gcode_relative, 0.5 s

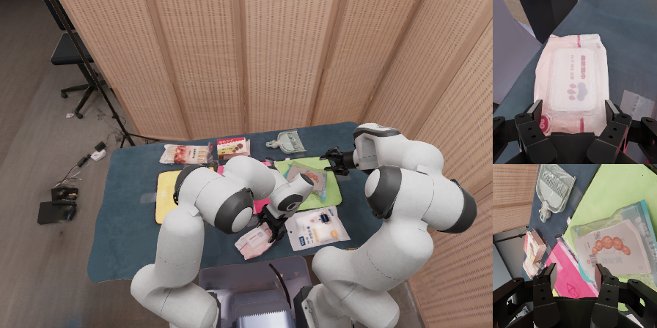R 541 -332 165, 37 63 -68, -55 -44 -71, 47. L 284 -42 31, -31 48 -82, 85 53 -1, 72. Camera -138 47 1182, 57 -2 -82, -5 -100 -1

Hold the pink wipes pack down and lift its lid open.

T1 G91 G1 X0.7 Y-0.1 Z-1.0 A0.2 B0.0 C0.0 S67.8
T2 G91 G1 X0.5 Y1.4 Z25.3 A0.5 B0.0 C0.6 S31.5
